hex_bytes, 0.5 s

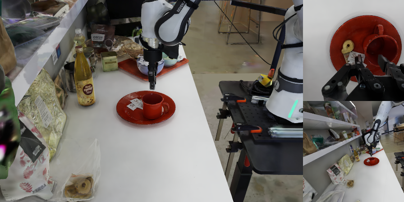R 6 574 998, 0 100 -1, -11 -1 -99, 42. Camera 701, 0 55 84, 100 0 0

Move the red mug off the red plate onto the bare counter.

7E9800AB8800800800843
